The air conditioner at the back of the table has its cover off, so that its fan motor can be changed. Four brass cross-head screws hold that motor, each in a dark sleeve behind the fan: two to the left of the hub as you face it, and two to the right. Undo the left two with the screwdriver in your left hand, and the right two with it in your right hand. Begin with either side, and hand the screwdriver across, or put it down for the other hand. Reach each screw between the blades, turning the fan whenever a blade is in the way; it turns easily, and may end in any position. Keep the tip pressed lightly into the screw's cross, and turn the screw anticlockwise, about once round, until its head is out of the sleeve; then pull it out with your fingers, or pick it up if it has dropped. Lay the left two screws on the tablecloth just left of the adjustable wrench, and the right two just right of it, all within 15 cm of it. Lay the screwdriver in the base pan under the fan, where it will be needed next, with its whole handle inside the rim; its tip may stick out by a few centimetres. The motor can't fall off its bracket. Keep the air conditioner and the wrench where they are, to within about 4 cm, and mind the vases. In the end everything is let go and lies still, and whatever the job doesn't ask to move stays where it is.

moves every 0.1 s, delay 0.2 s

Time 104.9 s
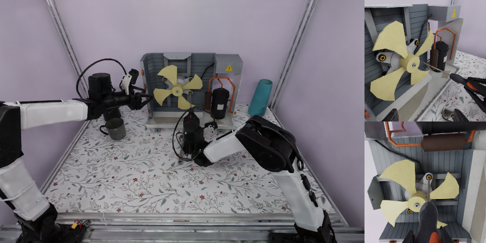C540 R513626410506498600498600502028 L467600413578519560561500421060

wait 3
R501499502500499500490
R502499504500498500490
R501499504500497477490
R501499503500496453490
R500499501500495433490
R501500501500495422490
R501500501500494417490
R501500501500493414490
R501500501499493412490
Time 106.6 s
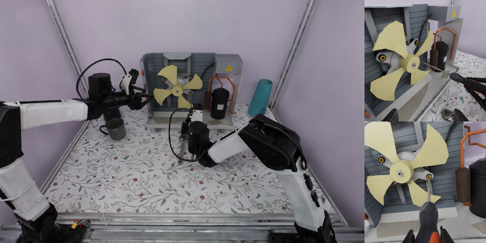C540 R513625410495496600600506505028 L467600413578519560561500421060

R501503500496492408490
R501505500495492408490
R501505500495492408490
R501505500495493408490
R499506495495495430490
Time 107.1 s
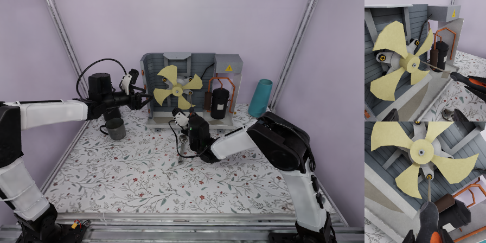C540 R513625410492504600557418508028 L467600413578519560561500421060

R496506490495498453490
R497506487495499474490
R497506484495499485490
R499506482495499491490
R500506480495499493490
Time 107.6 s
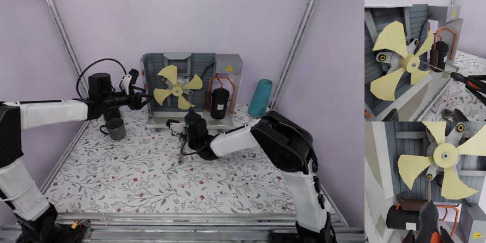C540 R512625410494509599496400509028 L467600413578519560561500421060

R501506479495499495490
R502505482495499496490
R501501482497498498490
R499494482
R499491482
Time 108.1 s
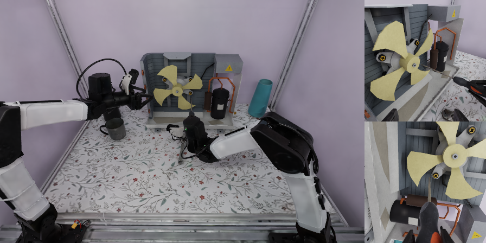C540 R512628407496513599488402513028 L467600413578519560561500421060

R498489484501499525490
R498488487501500549490
R498488489502501571490
R497485490503501583490
R495483491504501590490
